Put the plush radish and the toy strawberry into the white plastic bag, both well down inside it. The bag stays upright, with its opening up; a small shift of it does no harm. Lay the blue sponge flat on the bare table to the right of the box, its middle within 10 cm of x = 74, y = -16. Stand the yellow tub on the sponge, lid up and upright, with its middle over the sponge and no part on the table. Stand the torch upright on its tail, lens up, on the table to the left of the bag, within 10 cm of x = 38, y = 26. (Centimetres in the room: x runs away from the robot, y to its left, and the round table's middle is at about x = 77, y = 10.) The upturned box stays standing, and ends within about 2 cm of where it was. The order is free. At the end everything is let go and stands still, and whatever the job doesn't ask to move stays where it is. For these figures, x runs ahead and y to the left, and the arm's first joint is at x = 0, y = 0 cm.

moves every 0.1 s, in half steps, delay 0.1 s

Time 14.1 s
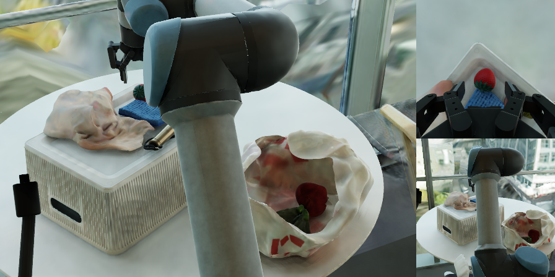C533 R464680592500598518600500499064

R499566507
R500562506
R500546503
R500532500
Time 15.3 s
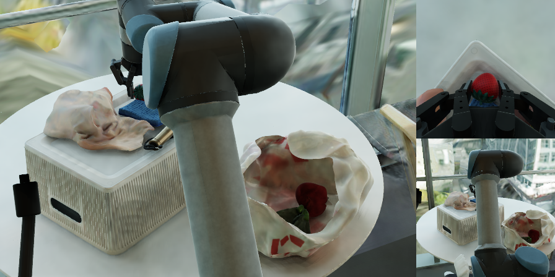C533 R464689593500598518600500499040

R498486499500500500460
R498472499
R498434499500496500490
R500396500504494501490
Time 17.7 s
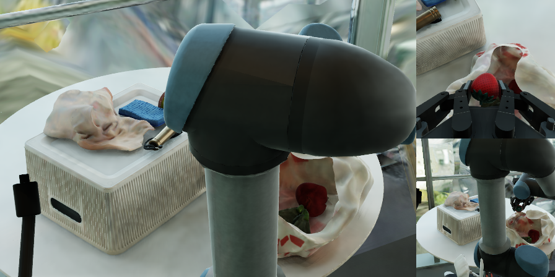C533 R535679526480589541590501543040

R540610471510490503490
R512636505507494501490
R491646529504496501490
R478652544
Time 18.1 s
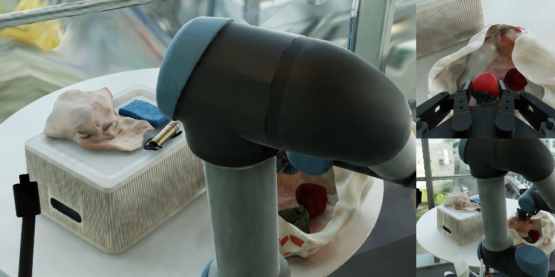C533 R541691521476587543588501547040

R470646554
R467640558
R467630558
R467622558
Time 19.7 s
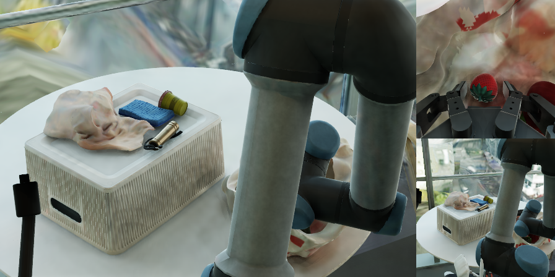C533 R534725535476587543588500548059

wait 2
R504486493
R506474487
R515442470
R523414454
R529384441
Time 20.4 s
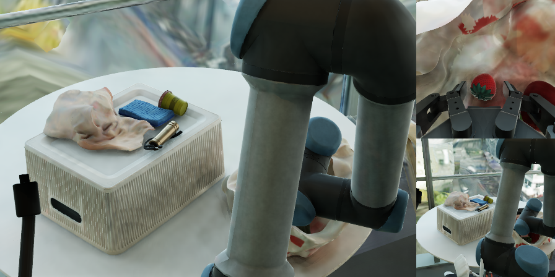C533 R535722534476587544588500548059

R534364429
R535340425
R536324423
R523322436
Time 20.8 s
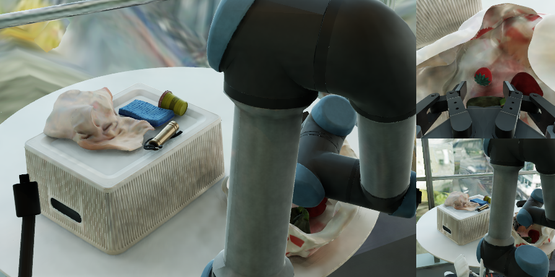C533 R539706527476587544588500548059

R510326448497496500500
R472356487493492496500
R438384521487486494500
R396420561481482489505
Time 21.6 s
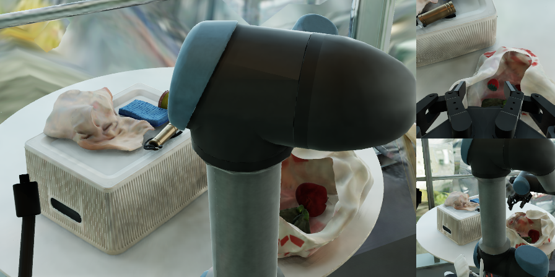C533 R524677532478592531582500558064

R315490635474472478505
R315492635474472478506
R315492635474470478500
R315494635474470475505
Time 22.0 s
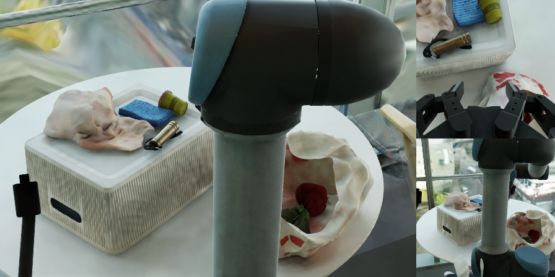C533 R505675547483596520575500566068

R315494635474470475505
R318496632477470475505
R321498631477472475500
R345520612480476478505
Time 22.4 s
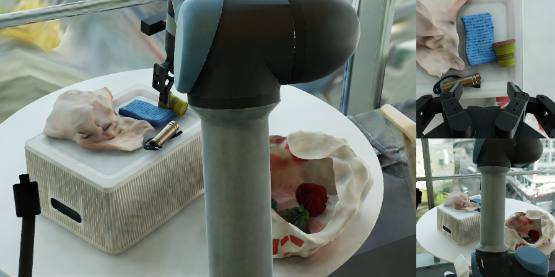C533 R483673564491599509566500575072

R370542595483480480500
R410556563489486485500
R444564539492490491500
R469554521497494495500
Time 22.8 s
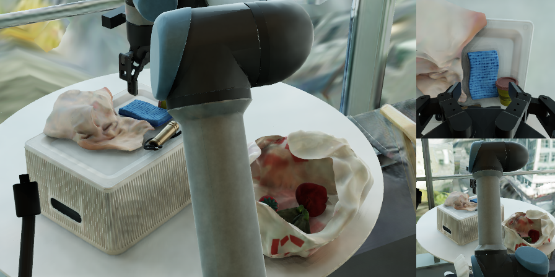C533 R466676576499600501559500581077

R484540510
R493526505
R497518503
R499514502
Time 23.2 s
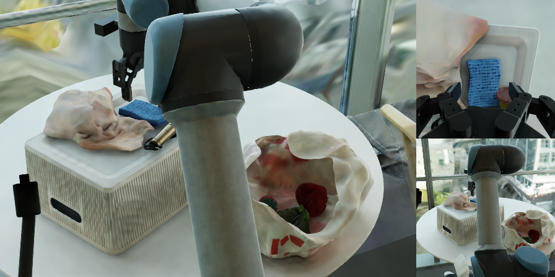C533 R464680578500600501558500581077

R500510500
R500508500
R500504500
hold
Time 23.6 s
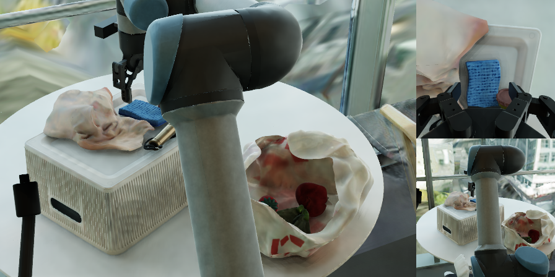C533 R464681578500600501558500582077

hold
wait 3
R497510500500498500500
R493520499500496500500
R494542500
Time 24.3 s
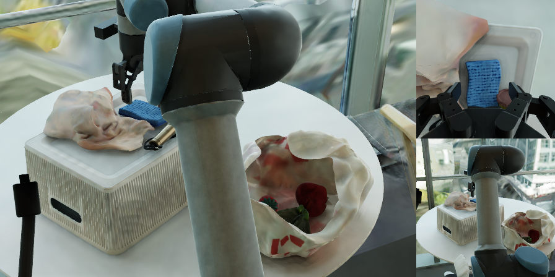C533 R464682578500600500558500582077

R494560500
R497562500
R498558499
R498542499
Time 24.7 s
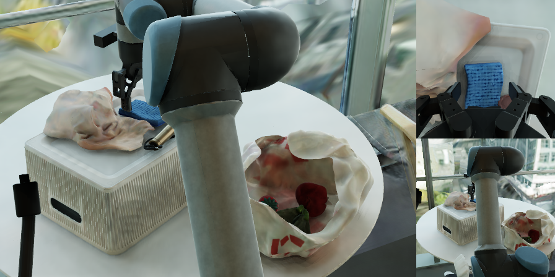C533 R463687578500600500556500583077

R498528499
R498516499500498500460
R500510500500498500460
R500506500500498500460
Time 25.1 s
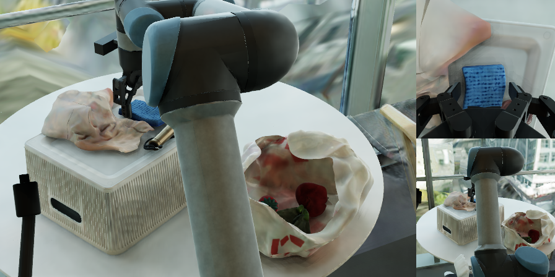C533 R463691578500600500556500583077

hold
R500502500500500500460
R500500500500500500460
R500498500500500500460
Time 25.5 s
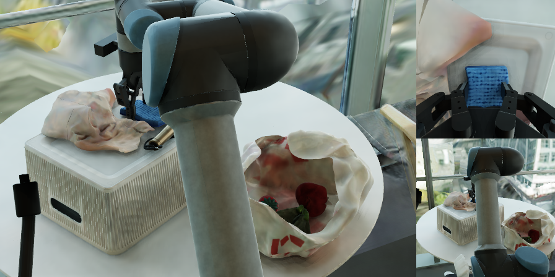C533 R463692578500600500556500583049

R500498500500502500460
R500486500500502500460
R500474500
R500444500500504500490
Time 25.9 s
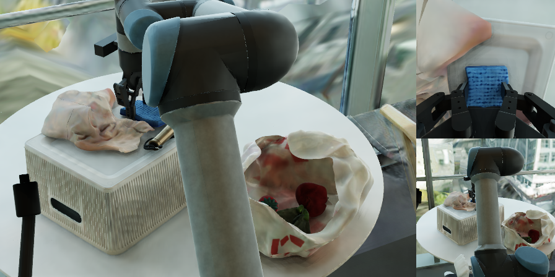C533 R463692578500600500556500583049

R500416500500506500490
R507386504500514500490
R515366507502522501490
R553376521502530501490
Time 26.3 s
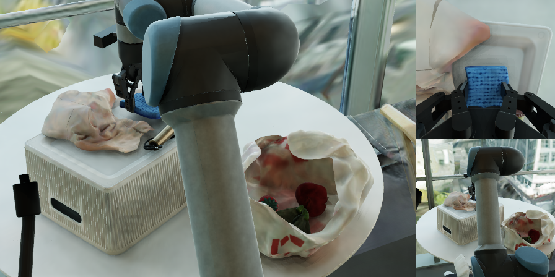C533 R463685578500600499558501581049

R589392534502536501490
R633420550502540501490
R665440561502542501490
R687468570503544500490
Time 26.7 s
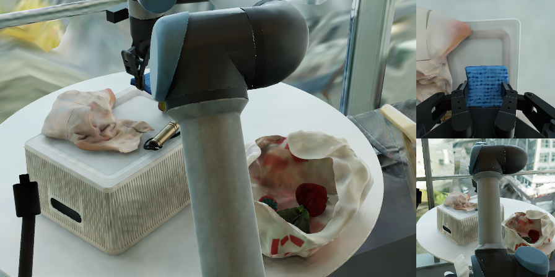C533 R475673582500600499570501571049

R699488574503546500490
R699518574503546500490
R699540574503548500490
R692572571503548500490
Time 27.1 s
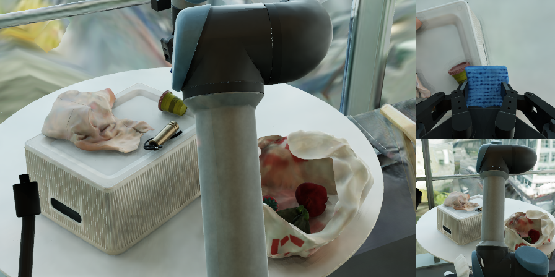C533 R495673589500600499581500559049

R684596567502548501490
R677616563500548500490
R670630560500546500490
R662640556500546500490
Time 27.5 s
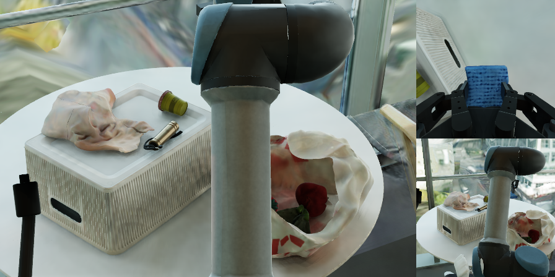C533 R517683598500600500591500542048

R655646555500544500490
R636654547500538500490
R615662540500532500490
R582662527500522500490
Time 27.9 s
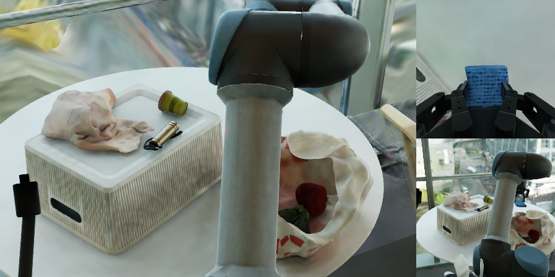C533 R535700604500600500597500525048

R554660517500514500490
R530636507500508500490
R517612504
R509584502
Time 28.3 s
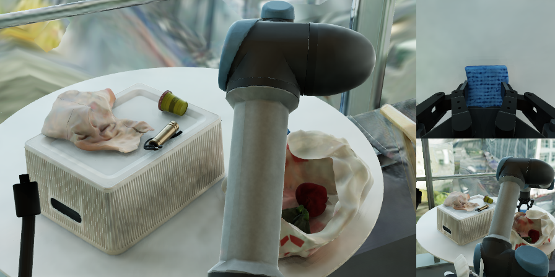C533 R542719607500600499598500518048

R507564501
R504542501500502500537
R504524501500502500537
R504512501500502500537
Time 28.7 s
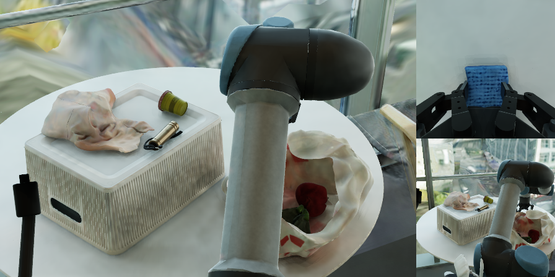C533 R543728607500600499598500518048

R504504501500502500537
R503502500500500500536
R504500501500500500522
R503500500500500500508
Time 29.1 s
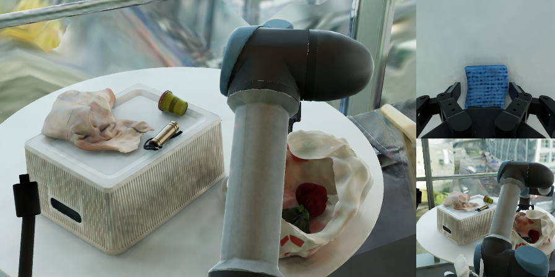C533 R543729607500600499598500517081

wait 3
R500484500
R500470500
R493428496500496500500
R485388496498494499500
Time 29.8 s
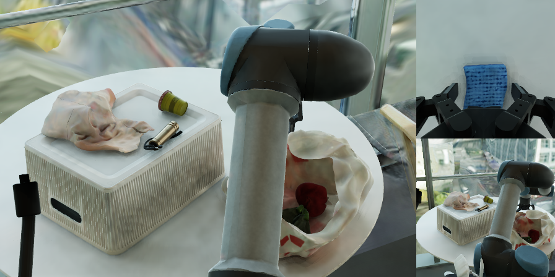C533 R543728607500600499598500517085

R459348486494480495500
R431320476488468492500
R406302465482456487495
R389294458479448485495
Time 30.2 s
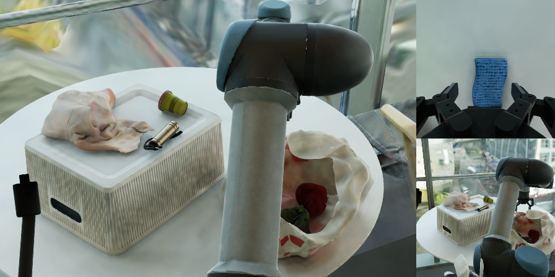C533 R540714605501600496597500524085

R378292452479442482492
R371292448477440481490
R358302442478438479492
R347312439480436478494
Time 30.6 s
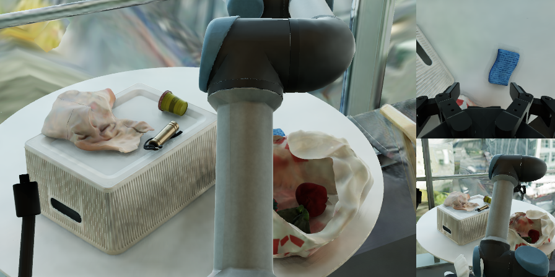C533 R526692600510599487589497545079

R328340431481434473493
R315366425482434472495
R305412421485436471494
R302450419486440473495
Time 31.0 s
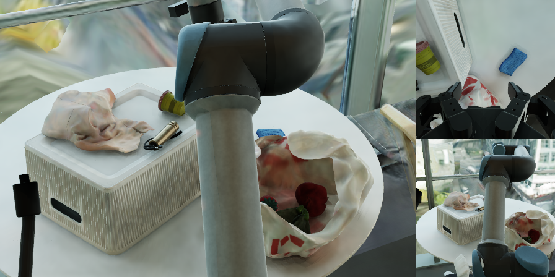C533 R506673592524596483573493568073

R329494426488448477495
R360528434491458479500
R408546451494470485500
R449556465498480490500
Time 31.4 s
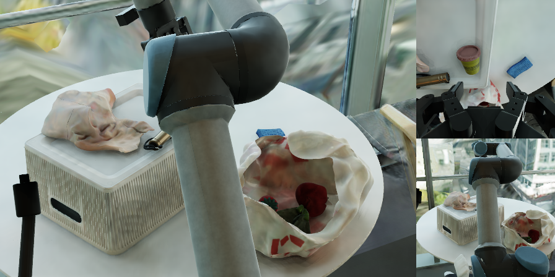C533 R486670584538592485556490582069

R474544478498488496500
R488524487500494497500
R494508492
R494498495
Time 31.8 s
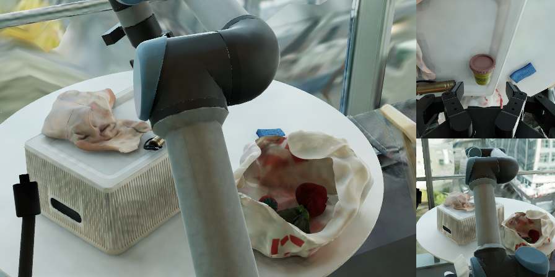C533 R482677581541590486550490586068

R495492496
R495490496
R497490497
R497492497
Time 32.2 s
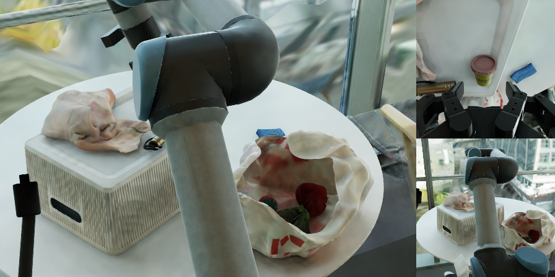C533 R481677580542590486550490586068

R498494499
hold
hold
hold
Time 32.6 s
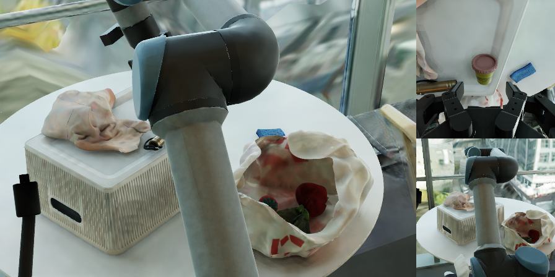C533 R481676580542590487550489586068

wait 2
R504512501
R507522501
R513544498500502500500
R519562496500504500500
R524566494
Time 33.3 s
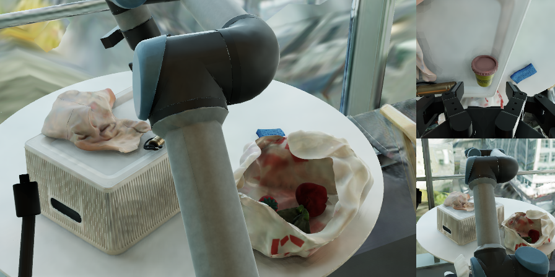C533 R482680580542590487550489586068

R524566494
R521554494
R517542496
R513526498
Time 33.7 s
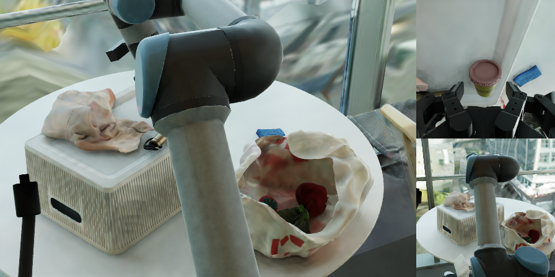C533 R484686579541590486551489585068

R508516499
R507506501500500500460
R504502501500500500460
R504500501500500500460
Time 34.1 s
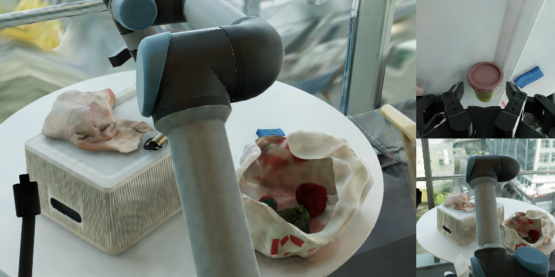C533 R485689579541590486551489585068

hold
R500498500500500500460
R500498500500500500460
R500498500500500500461
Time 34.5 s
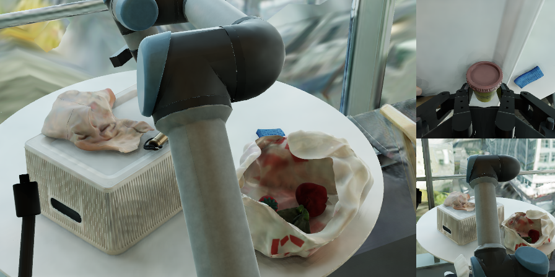C533 R485689579541590486551489585038

R500498500500500500462
R500498500500500500462
R500484500
R500470500
R499444502504496508490
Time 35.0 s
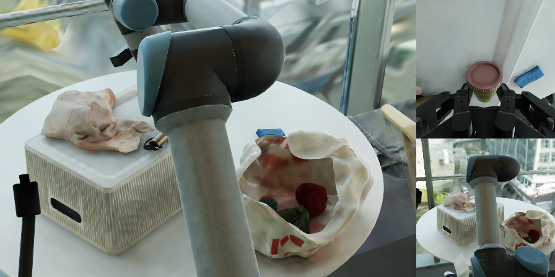C533 R485689579541590486551490585038

R497420503509492518490
R509422508514486533490
R522428514519480545490
R558462528525474560490
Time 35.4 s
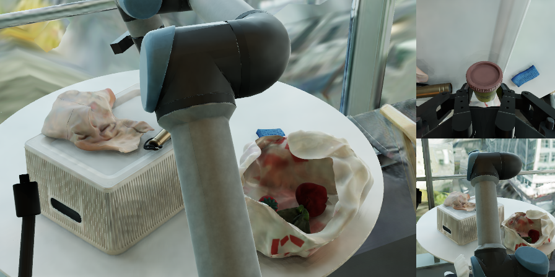C533 R486680579534594491549491587038

R590492539530468573490
R616520551532466582490
R635536557533464588490
R646546560532464592490
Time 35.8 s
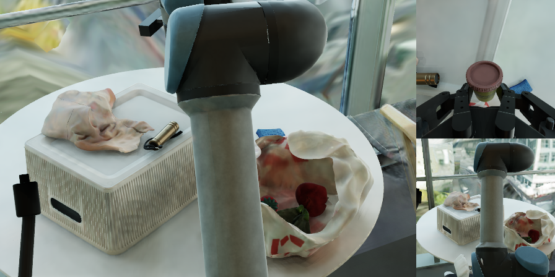C533 R497679584504600504540495592038

R650550561531464594490
R654552562528464597490
R657552562525464597490
R657560562521466599490
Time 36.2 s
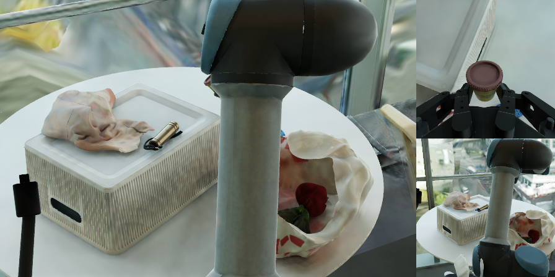C533 R512684591469594512529497596038

R660570562517468601490
R645598557513472593490
R634622553510476584490
R600642540507484563490
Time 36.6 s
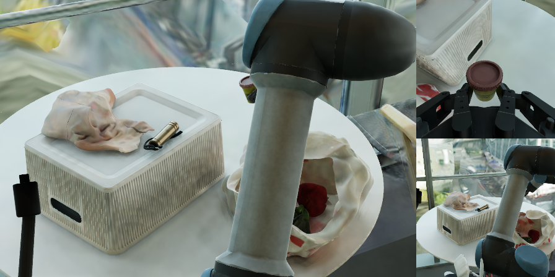C533 R531693598433573510514500599038

R570658528504490545490
R543640518501496527490
R523620509501498514490
R510584506499500507490
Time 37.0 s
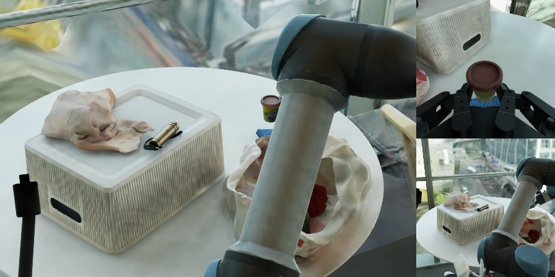C533 R541709602418557507509500600038

R505554504
R502534501
R500520503
R499514502
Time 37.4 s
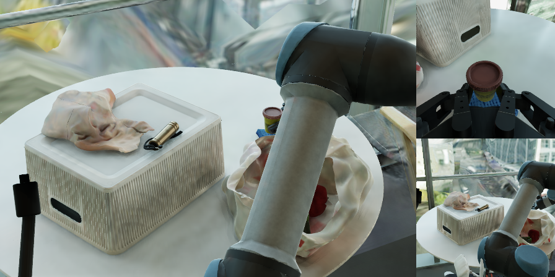C533 R542716602417555507509500600038

R499512502
R499510502
R500506500
hold
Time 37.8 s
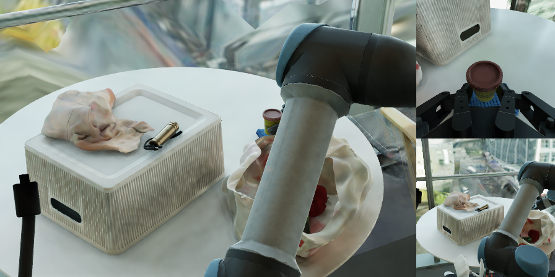C533 R541717602417555507509501600038

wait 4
R500508500
R500518500
R500532500500500497490
R500544500
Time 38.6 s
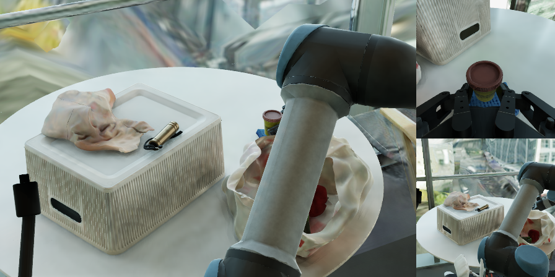C533 R542718602417555507509500600038

R498544499
R498540499
R497530497
R497520497
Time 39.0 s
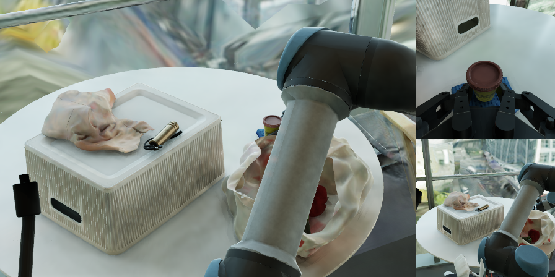C533 R542723603417556508509500600038

R495514496500498500540
R497510495500498500540
R497506495500498500540
R497506495498500499540
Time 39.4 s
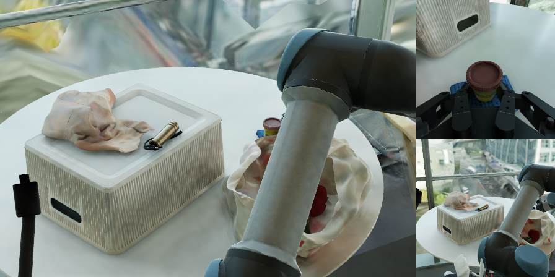C533 R542724603417556508509500600039

R497504497498500499540
R497504497498500499527
R498502499500500500513
hold
